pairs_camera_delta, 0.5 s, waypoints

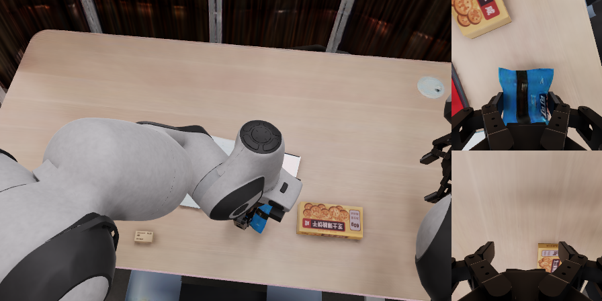R 442 64 949, -34 43 84, -11 87 -49, 85. L 59 135 983, 1 48 88, -48 77 -42, 58. Camera 995, 0 -48 -87

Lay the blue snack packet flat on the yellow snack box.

R: position x=+0 y=+0 z=+0 rotation rx=+0.1 ry=+0.0 rz=+0.0 grip=+1 | L: position x=+153 y=+1 z=+1 rotation rx=-0.2 ry=-8.9 rz=-15.0 grip=+1
